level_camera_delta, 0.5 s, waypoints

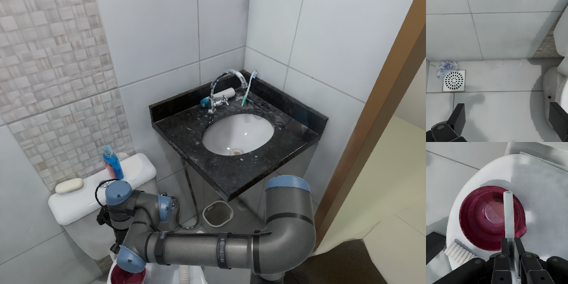R -293 951 459, -7 99 -9, 54 12 83, 9. L -580 771 186, -29 88 38, 80 0 60, 87. Camera 701, 0 68 74, 100 -1 0

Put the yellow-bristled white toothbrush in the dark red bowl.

R507569443491491483491 L500500500500500500501
